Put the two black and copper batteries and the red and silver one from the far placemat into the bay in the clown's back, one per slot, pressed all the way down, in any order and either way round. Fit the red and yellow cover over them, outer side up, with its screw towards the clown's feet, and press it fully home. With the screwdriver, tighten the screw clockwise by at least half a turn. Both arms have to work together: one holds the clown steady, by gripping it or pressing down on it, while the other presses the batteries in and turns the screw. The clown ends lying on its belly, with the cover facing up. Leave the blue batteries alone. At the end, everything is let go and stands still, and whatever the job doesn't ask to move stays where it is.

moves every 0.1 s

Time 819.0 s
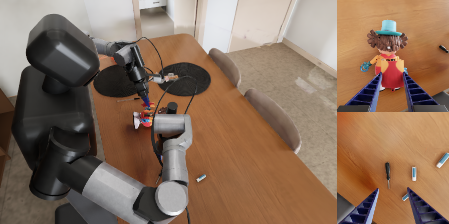C546 R494706373497599515592509461061e494636302 L470696453532593484510480403045e390630491

R491518492490493491500 L493519499513505504490
R490520494494496495500 L495515498510504503490
R489518498498498499500 L497509497506502502490
R491516499 L498506499504501501490
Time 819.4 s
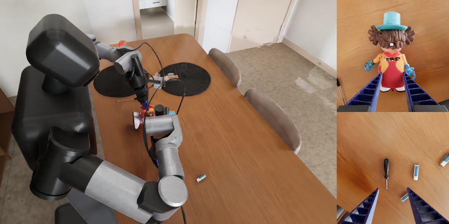C546 R491713371503600508594500465061e494639306 L468701453528596495507493401045e396634490

R492513500 L498506499503501501490
R493511500e500500501 L498505499503501501490
R494510499e501498500 L499503499
R497508498 L499503499502501501490
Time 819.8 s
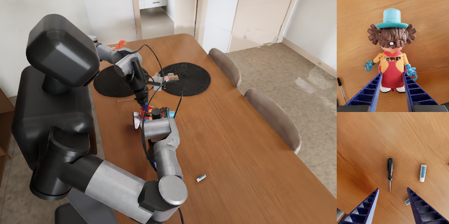C546 R488717371503600508594501465061e494640306 L468703453527596498506496400045e397635489

R498507499 L499503499
R497507499 L499503499502501501490
R496508500 L499503500
R497505500 L499502499
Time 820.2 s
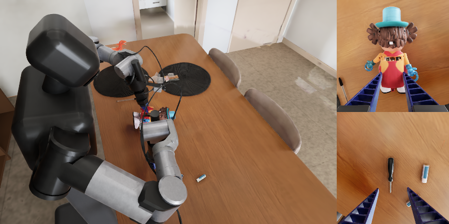C546 R487719371503600508594500465061e493641306 L468704452526597500505499400045e399636489

R498503499
hold
hold
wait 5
R501509504500502500467 L500506500
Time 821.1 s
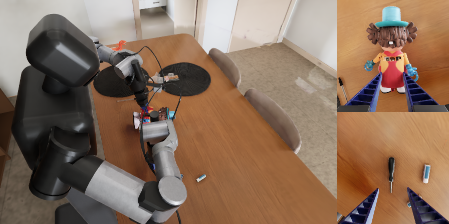C546 R487721371503600508594500465055e493642306 L468704452526596500505499400045e399636489

R501515507500504500467 L501510500
R499516507500505500479 L500511500
R500509504500503500500 L500506500
R499509502 L500505500
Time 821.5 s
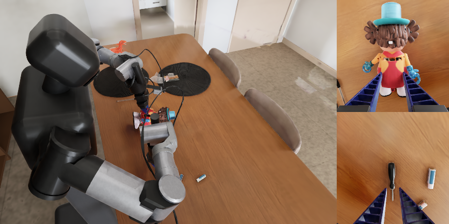C546 R487725373504600508592500460028e492645308 L468707452526597500505499400045e399638488

R500510501 L501505500
R499510500 L501506501
R500508501 L501505501
R500507501 L501505500
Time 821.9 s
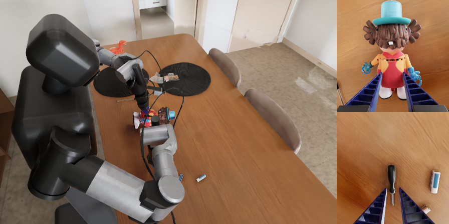C546 R487729373504600508592500460028e491646309 L468709452526597500505499400045e399639488

R500507501 L501505500
R500508500 L501505500
R499505500 L500503501
R499502500
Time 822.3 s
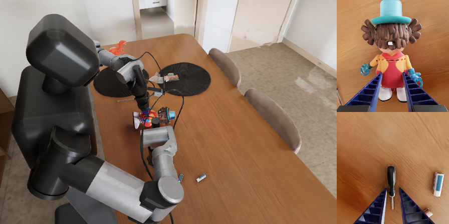C546 R487731373503600508592500460028e491647309 L468711452526597500505499400045e399640488

hold
hold
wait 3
L500500500500499500514
L500500500500499500511
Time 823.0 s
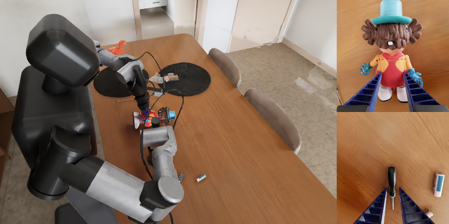C546 R487731373503600508592500460028e491647309 L468711452526597500505499400052e398640488

L500500500500500500508
hold
hold
hold
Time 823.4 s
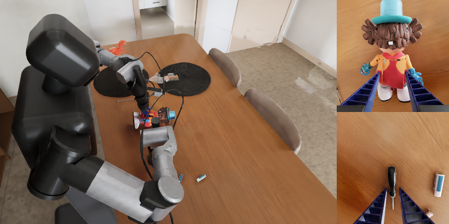C546 R487731373503600508592500460028e491647309 L468711452526597500505499400056e398640488

L500493500
L500487500
L500484500
L500484500
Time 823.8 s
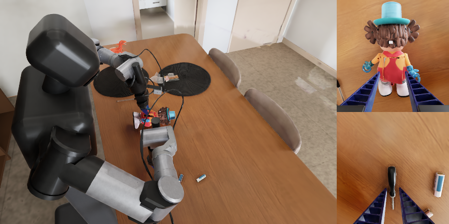C546 R487731373503600508592500460028e491647309 L467706452526597500505498400056e399638488

L500490500
L502496500
hold
hold
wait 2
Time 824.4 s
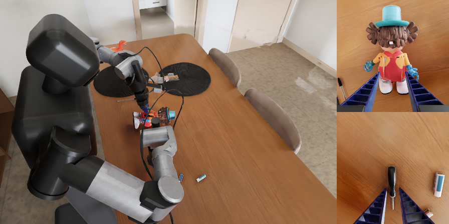C546 R487731373503600508592500460028e491647309 L468705452526597500505499400056e399637489

L500500500500500500464
L500500500500500500464
L500500500500500500477
L500500500500500500495
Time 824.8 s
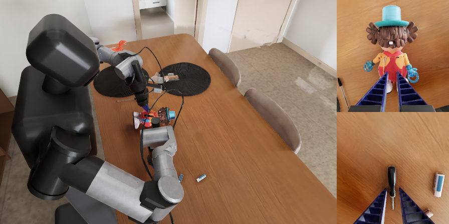C546 R487731373503600508592500460028e491647309 L468705452526597500505499400021e399637488

hold
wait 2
L501502500501499501500
L503504500
L503507500
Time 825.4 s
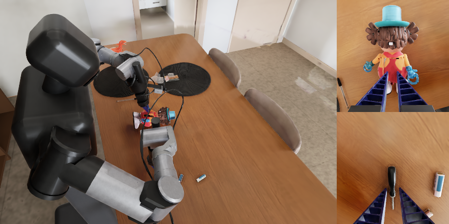C546 R487731373503600508592500460028e491647309 L469706452525597501506500400020e400638488

L501508501
L499507500
L499507500
L500507500
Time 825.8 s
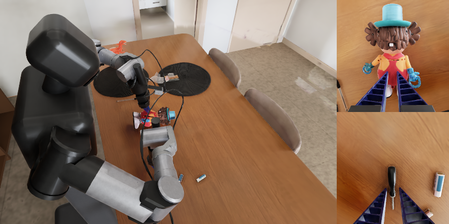C546 R487731373503600508592500460028e491647309 L469708452526597501506500400020e400639488

L500508499
L499507500
L498505500
L498503500
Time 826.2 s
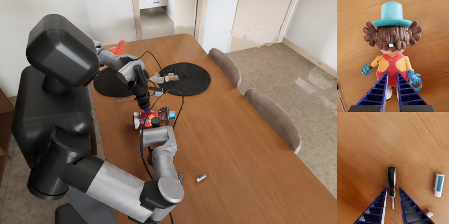C546 R487731373503600508592500460028e491647309 L469710452526597501506500400020e400640487

L499502500
L499502500
L499502500
L499502500
L499502500
L499502500
L499501500
L498501500
L498501500
L499501500
L499501500
R500500500500500500492 L499501500500500500509
R500500500500500500492 L499501500500500500509
R500500500500500500485 L498502500500500501506
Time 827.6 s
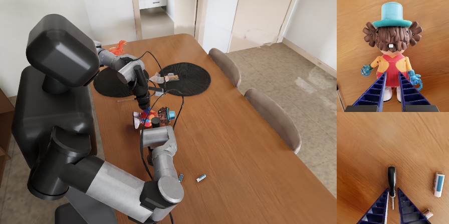C546 R487731373503600508592500460018e491647309 L469710452526597501506500400028e400640487

R500500500500500500487 L498501500
R500500500500500500489
R500500500500500500492
R500500500500500500493
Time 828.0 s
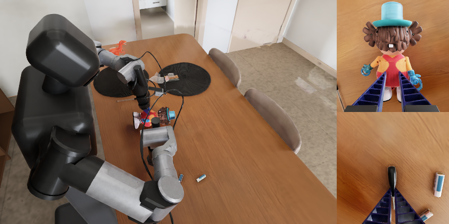C546 R487731373503600508592500460009e491647309 L469710452526597501506500400029e400640487

R500500500500500500495
hold
R500495500 L498486499499499501500
R500489500 L498471498
R501487502 L505465499500498499500
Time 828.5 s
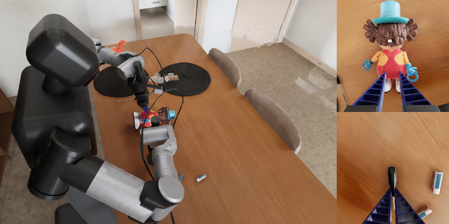C546 R487729373503600508592500460009e491646308 L467704451523597500508498400029e402638488

R503473503504499499492 L508469495496493502500
R504459503507498498492 L509472491492488505500
R506457508511497496492 L512471490491486506500
R504463512513496496492 L512471490491486507500e522481499
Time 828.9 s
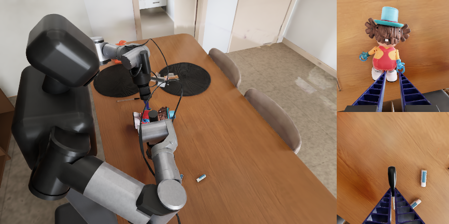C546 R489715375506598519593501463009e493640302 L469693447514599492525488404029e408635487

R503471515513495497492 L512471490491486506500e520476500
R503476517514494497492 L512472492492485506500
R502481519515495497492e491500480 L511474490492486507500
R503483519516495496492e490503480 L511474487491486507500
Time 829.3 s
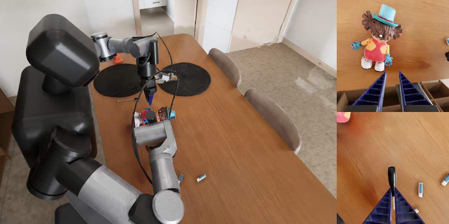C546 R490706383508592539596504472009e491638294 L472683443505598481546481413029e416629486

R500484520516495496492 L513478484491486507500e515481496
R500484520515495496492 L514483482491486507500e514480496
R497484521515495496492 L514489481492485507500
R497485521515495496492 L514493476491486507500
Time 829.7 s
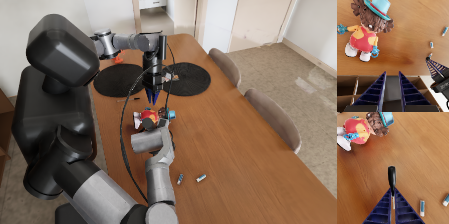C546 R489700392509580560598504480009e487639288 L476678434499595468565476428029e422624484

R494485520515494497492 L514494474491486507500
R495485520515495496492 L515494474491486507500e513497493
R496486518514496496492 L514494476492487507500e511495494
R495488515512496498492 L512496482494489506500
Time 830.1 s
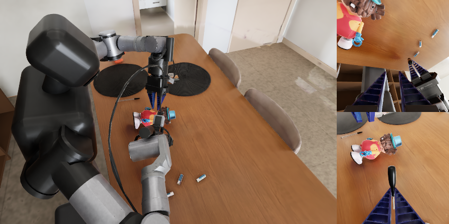C546 R487694400507565575599503488009e483641284 L481676424496590456580476445029e427625481

R497490512509497498492 L510496484494492504500
R500495506505499498492 L507496491497495501500
R499495506505499499492 L506497493498496501500
R499494507505498499492 L506497492497495502500
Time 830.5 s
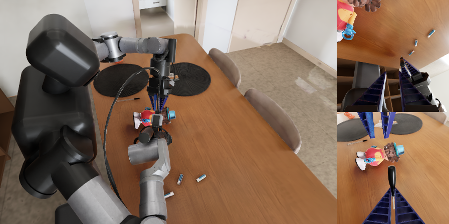C546 R486691403506558581600502492009e481643282 L483676420496587451585477453029e429626480

R500495507505498499492 L506496491497495502500
R499496506504499499492 L505497493497496501500e502495500
R498497505504499499492 L505497492497497501500e502495500
R498495506504499499492 L506498495498496501500
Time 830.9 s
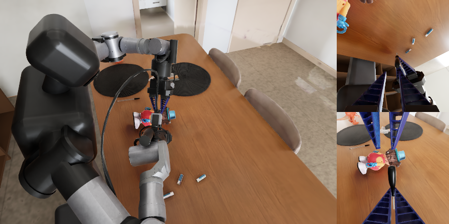C546 R486690406505553585600500494009e480644282 L484675417496585447588478458029e429625480

R499496505504499499492 L506497493498496501500
R499497503 L504497496
L502498498
L502498499
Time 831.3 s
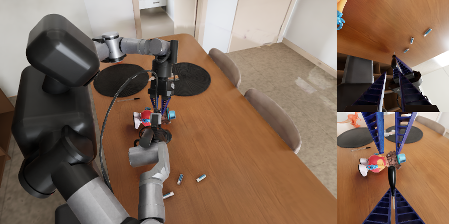C546 R485689407505551586600500494009e480645282 L485675416496584446590479461029e430626479

L502498499
L502498500
L502498499
L502498499
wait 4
L499508494500500499500
L499515488499500498500
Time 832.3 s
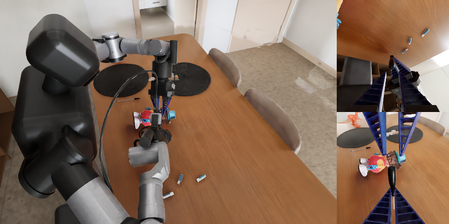C546 R485689407505551586600500494009e480645281 L486676414498584445589476461029e430626479

L496518487499500498500
L497511494
L497509496
L499510495
